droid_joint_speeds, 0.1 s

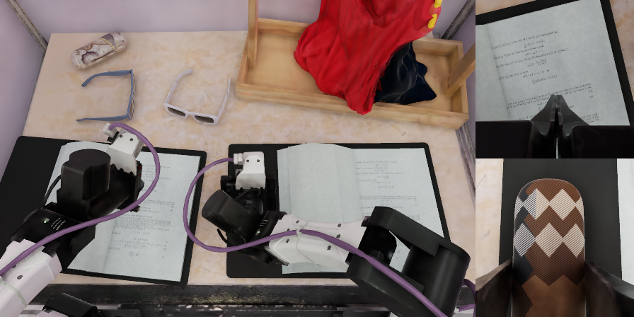R joints 60 106 52 1 46 43, 285 -18 34, 82 0 -57, 1 -100 1, 61. L joints -20 59 35 -17 0 0, 276 209 124, 71 -25 -66, -34 -94 0, 0. Camera 3 -17 841, 41 3 -91, 1 -100 -3

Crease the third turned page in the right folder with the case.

[0.01, -0.18, 0.16, -0.39, 0.01, 0.01, 0.77, 0.00, 0.00, 0.00, 0.00, 0.00, 0.00, 1.00]
